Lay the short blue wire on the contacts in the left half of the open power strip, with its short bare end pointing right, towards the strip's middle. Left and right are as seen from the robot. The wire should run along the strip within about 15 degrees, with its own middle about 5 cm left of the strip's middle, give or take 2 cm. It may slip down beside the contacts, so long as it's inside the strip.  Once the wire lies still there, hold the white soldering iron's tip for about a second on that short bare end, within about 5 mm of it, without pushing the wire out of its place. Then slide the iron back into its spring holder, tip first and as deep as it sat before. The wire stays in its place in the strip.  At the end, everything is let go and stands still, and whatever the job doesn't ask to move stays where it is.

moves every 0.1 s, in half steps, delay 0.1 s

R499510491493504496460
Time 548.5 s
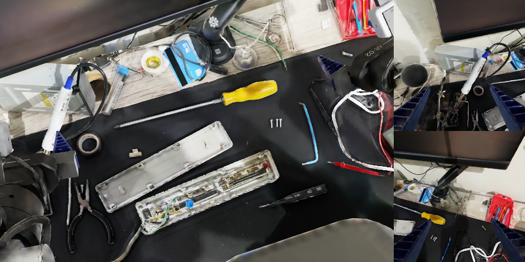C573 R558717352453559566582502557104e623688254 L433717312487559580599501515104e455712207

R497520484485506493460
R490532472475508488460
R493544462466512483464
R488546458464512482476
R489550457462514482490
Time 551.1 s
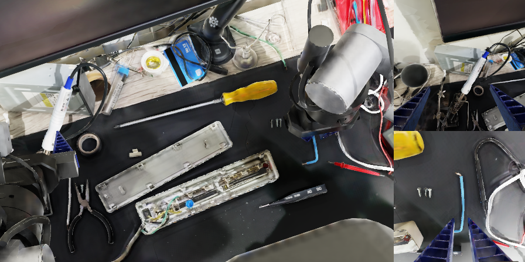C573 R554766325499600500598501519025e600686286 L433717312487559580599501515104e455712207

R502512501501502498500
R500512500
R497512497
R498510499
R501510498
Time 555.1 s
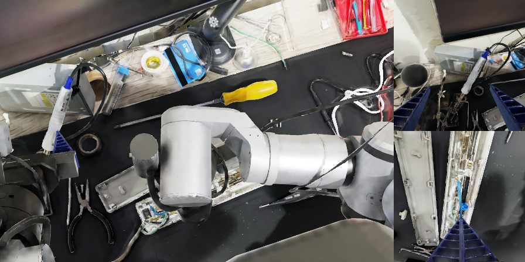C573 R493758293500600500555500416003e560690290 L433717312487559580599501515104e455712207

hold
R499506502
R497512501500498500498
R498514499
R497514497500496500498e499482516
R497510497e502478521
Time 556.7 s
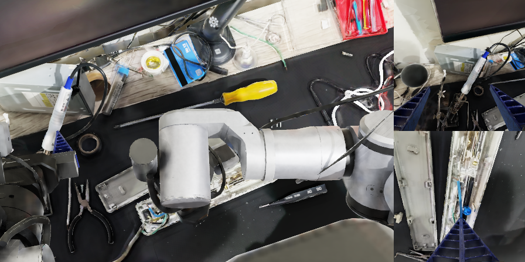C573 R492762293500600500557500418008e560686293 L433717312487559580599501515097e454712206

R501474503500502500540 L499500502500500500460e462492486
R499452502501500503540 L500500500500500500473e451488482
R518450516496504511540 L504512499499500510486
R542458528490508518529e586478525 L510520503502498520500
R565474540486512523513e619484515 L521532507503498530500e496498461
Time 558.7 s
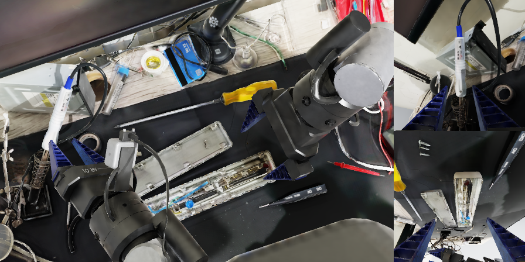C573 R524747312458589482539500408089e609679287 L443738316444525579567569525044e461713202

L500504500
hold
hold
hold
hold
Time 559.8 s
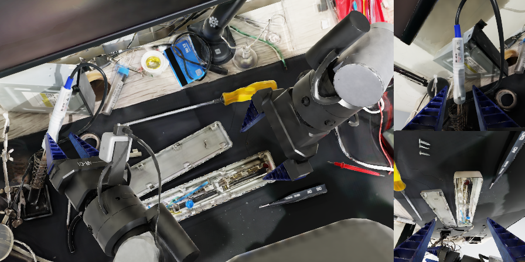C573 R524747312458589482539500408089e609679287 L439741321445526580569568525044e457712205

L483504526
L493504515
L497500503
hold
hold
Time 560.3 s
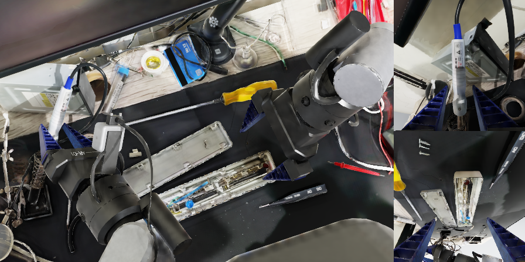C573 R524747312458589482539500408089e608679287 L437742324445525580568569525044e453711210

L500498500500500500460
L500498500500500500460
L498500499500500500470
L498500499500500500480
L498500499500500500480
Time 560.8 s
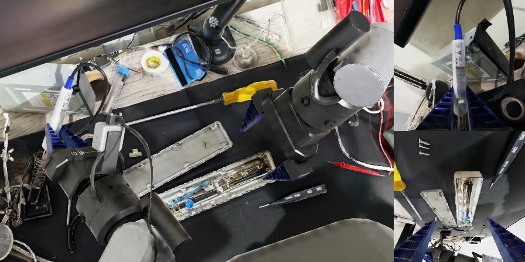C573 R524747312458589482539500408089e608679287 L437741324445525580568569525021e452711211

L498500499500500500480
L503492505
L507486513
L518472523500506500490
L526466529500510500490e477492526
L536462532497516503490e469488530
L547462536494522506490
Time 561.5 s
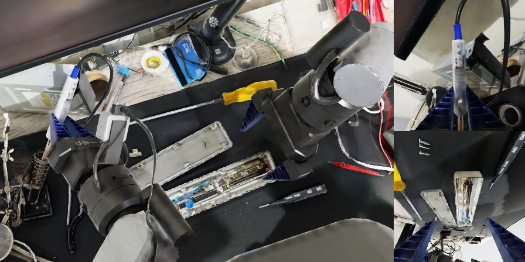C573 R524747312458589482539500408089e608679287 L442736329451527583569570518021e451710215

L547468536491518508490
L544474535489516509490
L535478534489508507490
L525478533491502508490e503486556
L519482525491500508490e501484551
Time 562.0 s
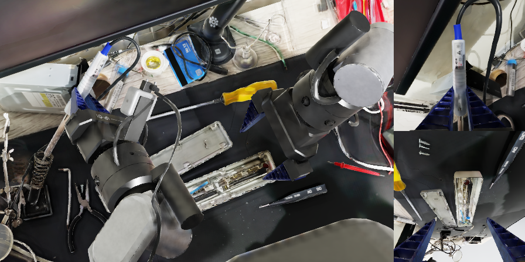C573 R524747312458589482539500408089e608679287 L451731337457532585565576504021e449708222

L512484514493498508490
L508492501495492503490
L507496492496490501490
L502504482497488497490e501494515
L498512474498486493490e494494511
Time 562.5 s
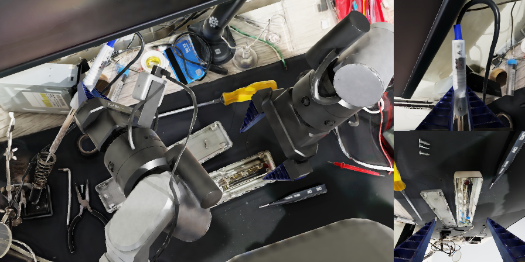C573 R524747312458589482539500408089e608679287 L453730336450537579563577504021e452707229

L495518469501484490490
L492524466503482484490
L499512470503482471490
L509494480504484459490e494498500
L513488485508486454490e487496500
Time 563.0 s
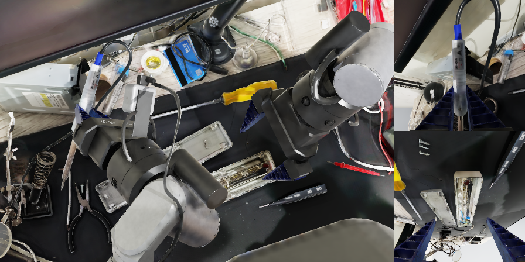C573 R524747312458589482539500408089e608679287 L452734329447545571575565515021e454708228

L509488486510486455490
L509496480509486452490
L509500478508484454490
L512500481512484456490e486504479
L519504481513486454490e479502472
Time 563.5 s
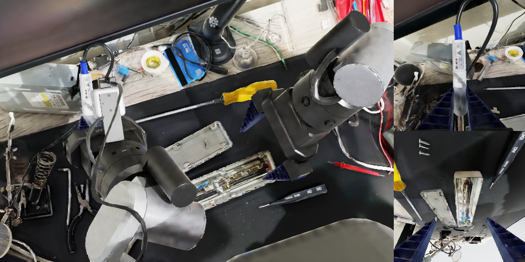C573 R524747312458589482539500408089e608679287 L455733324460560569592526530021e453709224

L520502483518488457490
L528504486522486459490
L536508484525486462490
L543504489529488463490e497506444
L550506489532488466490e497504444
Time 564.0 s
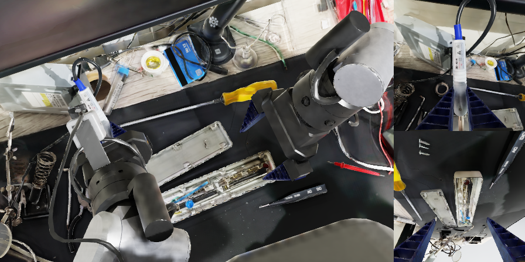C573 R524747312458589482539500408089e608679287 L464734321476557579587478543021e455711210

L551504491534488471490
L558514489532488470490
L556518488531488470490
L545520489521492479490e518500470
L532518491514496488490e496498492
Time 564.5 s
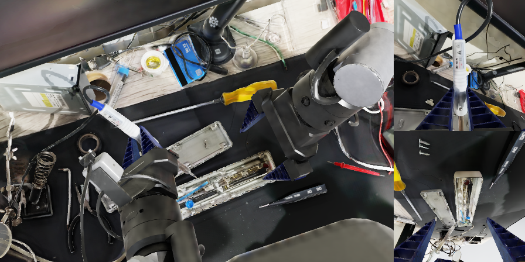C573 R524747312458589482539500408089e608679287 L475735319478538590573446541021e461712197

L517506499508500496490
L507506498
hold
hold
L500508500
L498516499
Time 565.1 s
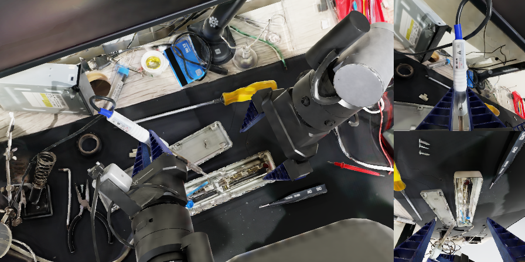C573 R524747312458589482539500408089e608679287 L478736319478535591571441539021e460712197

L496516499
L496510499e474498515
L498508499e469498518
L503508503
L502508501
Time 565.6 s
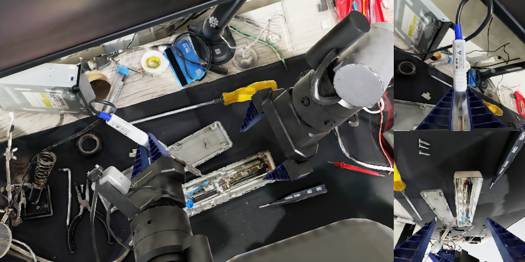C573 R524747312458589482539500408089e608679287 L477740318478535591570441540021e456712198

L500506500
L502508501e483498514
L502506501e483498514
hold
hold
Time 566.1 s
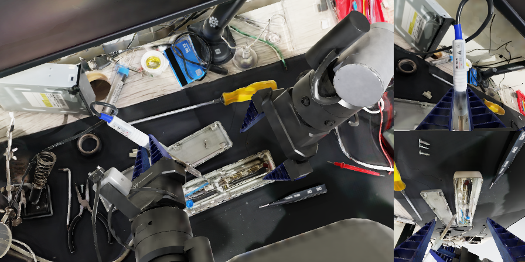C573 R524747312458589482539500408089e608679287 L477741318478535591570441540021e454712200

hold
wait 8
L500492500
L500484500
L497468503
L491458503497502501490
